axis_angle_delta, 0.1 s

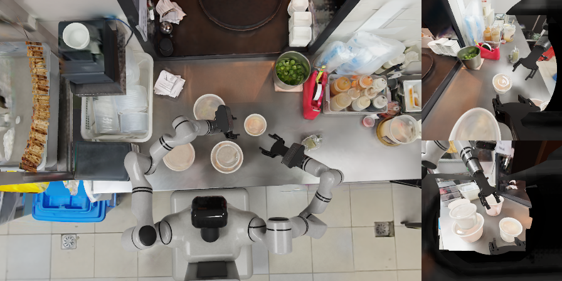R 321 -258 102, 47 61 -64, 79 -61 0, 62. L 388 -119 150, 9 -61 -79, -99 -15 0, 62. Camera 201 -3 1537, 10 -1 -100, -4 -100 1

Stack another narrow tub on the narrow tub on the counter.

right position: -0.9 0.8 1.1; rotation: -0.29 0.01 0.96 3.1
left position: -0.3 1.4 2.0; rotation: -0.98 -0.15 0.15 0.7
